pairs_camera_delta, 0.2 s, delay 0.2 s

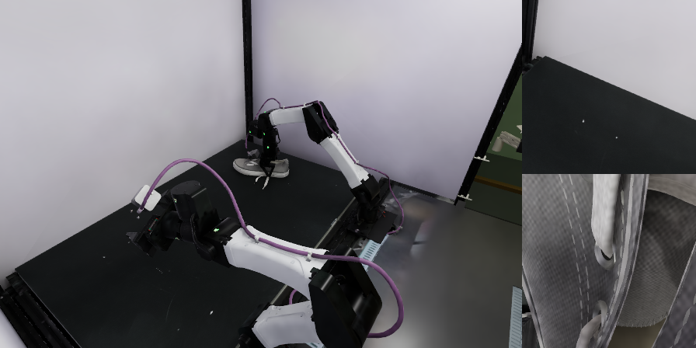R 42 -20 1367, 4 84 54, 21 -53 82, 73. L -270 104 710, -86 -6 52, 38 -74 55, 87. Camera 740, -1 -84 -54

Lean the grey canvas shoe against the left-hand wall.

R: position x=+0 y=+0 z=+0 rotation rx=+0.1 ry=+0.0 rz=+0.0 grip=-47 | L: position x=+0 y=+0 z=+0
